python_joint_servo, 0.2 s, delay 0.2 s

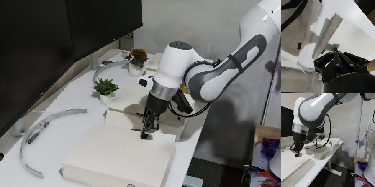R joints 13 -1 16 -130 0 148 -1, 523 288 92, 27 16 -95, -51 86 0, 0. Camera 242 1088 745, 30 -81 -50, -94 -35 1
arm.servo_j([0.228, -0.014, 0.272, -2.265, 0.002, 2.584, -0.015])
arm.gripper.move(0.000)

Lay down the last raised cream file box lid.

arm.servo_j([0.234, 0.046, 0.281, -2.216, -0.025, 2.584, 0.002])
